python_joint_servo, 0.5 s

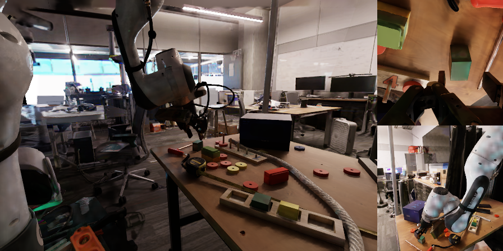R joints 23 17 -4 -134 -36 176 43, 565 235 59, 42 9 -90, -20 98 0, 49. Camera 78 -308 255, 63 75 -20, 77 -64 -3
arm.servo_j([0.407, 0.290, -0.076, -2.339, -0.632, 3.072, 0.745])
arm.gripper.move(0.049)

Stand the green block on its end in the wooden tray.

arm.servo_j([0.459, 0.347, -0.145, -2.333, -0.674, 3.131, 0.779])
